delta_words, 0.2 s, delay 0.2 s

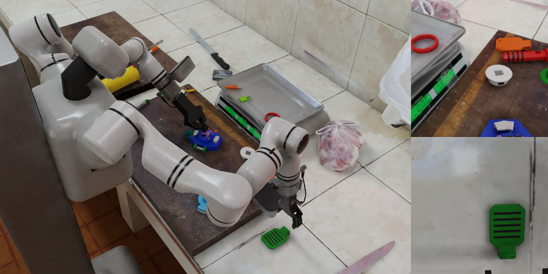R 218 928 687, 15 98 11, -56 -1 83, 59. L -1 913 1020, 65 70 -30, -42 0 -91, 5. Camera 1010, 0 68 73, 100 0 0

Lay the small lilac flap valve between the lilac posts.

R right 0 open 1 L down 10 tipaway 0 close 5
